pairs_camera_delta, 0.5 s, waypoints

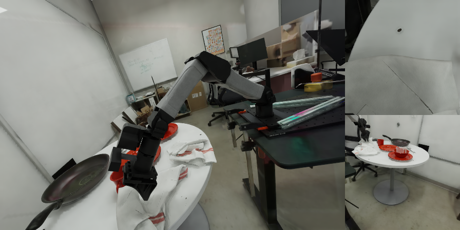R -89 262 404, -34 94 4, -38 -18 91, 30. Camera 391, -30 -90 -30

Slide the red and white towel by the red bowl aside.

position x=-6 y=-3 z=+9 rotation rx=+1.6 ry=+4.7 rz=+1.6 grip=-1
